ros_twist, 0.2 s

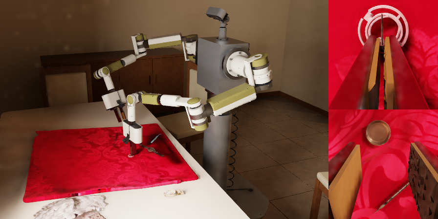R 524 -209 107, -22 36 -91, 86 50 -1, 30. L 531 61 17, 0 1 -100, 25 -97 -1, 2. Camera 943 1678 867, -32 -88 -34, -94 34 0

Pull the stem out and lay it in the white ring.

right_twist: {linear: {x: 0.000, y: 0.000, z: 0.000}, angular: {x: 0.00, y: 0.00, z: 0.00}}
right_gripper: {position: 0.030}
left_twist: {linear: {x: 0.000, y: 0.000, z: 0.000}, angular: {x: 0.00, y: 0.00, z: 0.00}}
left_gripper: {position: 0.017}
